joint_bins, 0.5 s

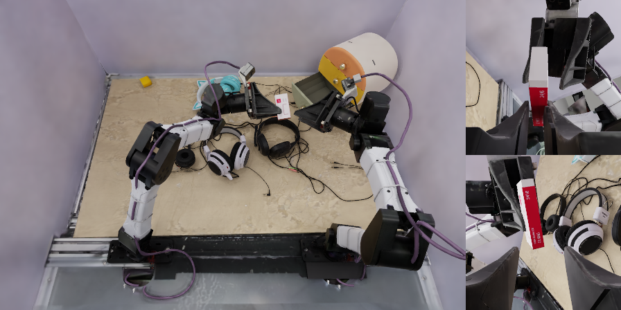R joints -7 70 53 -2 -55 45, 337 -191 281, 64 74 -21, 24 -45 -86, 46. L joints -33 124 85 57 54 -82, 362 -123 273, 2 -98 18, -38 16 91, 14. Camera -161 15 954, 48 0 -88, -1 -100 0

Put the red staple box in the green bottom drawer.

125 129 122 154 110 150 132 122 132 126 148 131 114 0
